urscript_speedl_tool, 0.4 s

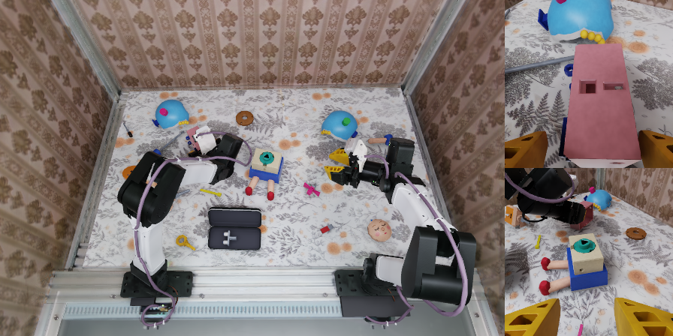R 201 773 449, -86 27 43, 44 -1 90, 36. L -192 893 582, -48 49 73, 84 2 54, 61. Camera 958, -2 87 49, 100 3 0

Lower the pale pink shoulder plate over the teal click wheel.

speedl(in_tool([0.000, 0.000, 0.000, 0.00, 0.00, 0.00]), a=5) # right
rq_move(155) # right
speedl(in_tool([0.000, 0.000, 0.000, 0.00, 0.00, -0.01]), a=5) # left
rq_move(87) # left
